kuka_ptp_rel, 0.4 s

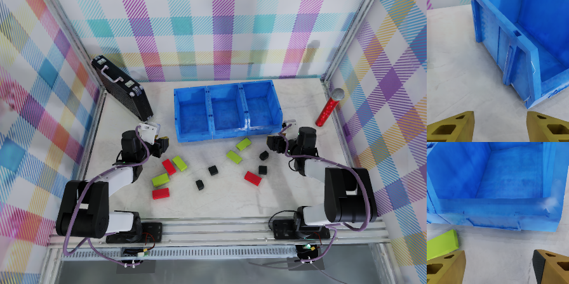R joints -2 81 25 22 -23 2, 356 -250 81, 77 37 -52, 28 -93 -24, 54. L joints -5 77 25 23 18 6, 354 222 103, 79 -38 -48, -40 -91 7, 43. Camera -156 3 957, 49 1 -87, -2 -100 -2

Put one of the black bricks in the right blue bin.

R: PTP_REL {A1 9.14, A2 -0.19, A3 17.73, A4 -41.36, A5 9.27, A6 9.47}
R: GRIP(53.3)
L: PTP_REL {A1 -13.51, A2 4.19, A3 14.41, A4 -26.87, A5 3.06, A6 23.33}
L: GRIP(42.0)
